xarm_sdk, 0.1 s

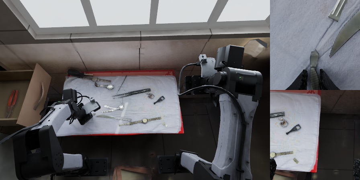R 280 -272 297, 44 2 -90, 1 -100 -1, 94. L 260 239 10, 15 -20 -97, -81 -58 -1, 18. Camera 7 -25 821, 45 0 -89, -3 -100 -2
right.set_servo_cartesian([280.2, -272.5, 296.7, -179.1, -26.3, 0.4])
right.set_gripper_position(850)
left.set_servo_cartesian([259.9, 238.7, 10.0, -179.7, -14.6, -54.5])
left.set_gripper_position(162)

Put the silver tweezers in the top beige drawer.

right.set_servo_cartesian([280.0, -272.4, 296.8, -179.1, -26.3, 0.4])
left.set_servo_cartesian([259.6, 244.8, 6.1, -179.4, -12.6, -54.0])
left.set_gripper_position(93)
